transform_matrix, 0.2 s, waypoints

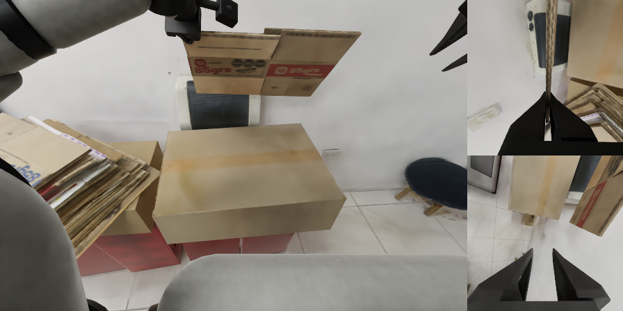R 417 -308 402, 43 18 -88, 82 34 47, 33. L 591 168 386, 66 9 -74, -75 1 -66, 4. Base. Camera 64 60 510, 71 -1 -70, 0 -100 1
right matrix: -0.384 0.817 0.429 0.417 0.923 0.339 0.180 -0.308 0.002 0.466 -0.885 0.402; gripper: 0.033
left matrix: 0.056 -0.748 0.661 0.591 -0.996 0.007 0.093 0.168 -0.075 -0.664 -0.744 0.386; gripper: 0.004
base: 0.000 0.000 0.000

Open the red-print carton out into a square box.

right matrix: -0.393 0.809 0.437 0.420 0.920 0.348 0.181 -0.306 -0.005 0.473 -0.881 0.413; gripper: 0.034
left matrix: 0.054 -0.744 0.666 0.592 -0.996 0.010 0.092 0.167 -0.075 -0.668 -0.740 0.389; gripper: 0.000
